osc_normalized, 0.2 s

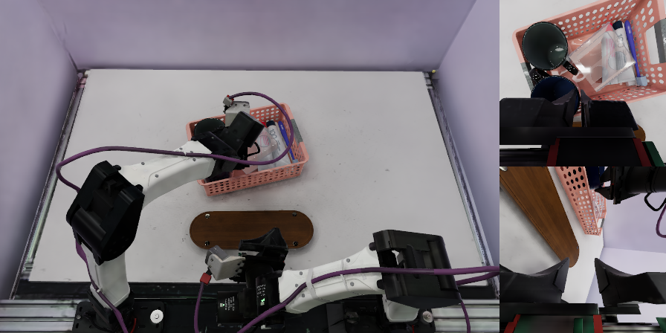R 144 -36 114, 92 10 -37, 38 -26 89, 56. L 376 51 101, 69 1 -73, -3 -100 -4, 8. Camera -167 0 952, 52 1 -86, 0 -100 -1

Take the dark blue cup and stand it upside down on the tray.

[0.000, 0.000, 0.000, 0.000, 0.000, 0.000, -0.30, -0.018, 0.004, 0.171, 0.006, 0.026, -0.005, 1.00]
